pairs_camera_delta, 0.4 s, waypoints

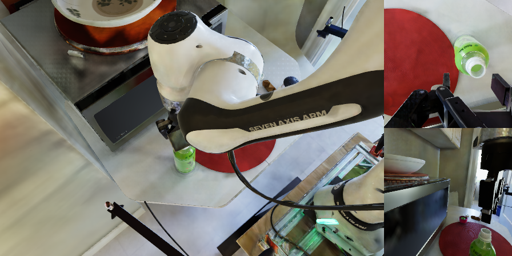R -11 13 646, 4 45 89, -92 37 -14, 57. Camera 826, 0 -45 -89

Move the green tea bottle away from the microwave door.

position x=-13 y=+7 z=-6 rotation rx=+0.0 ry=-3.0 rz=-0.1
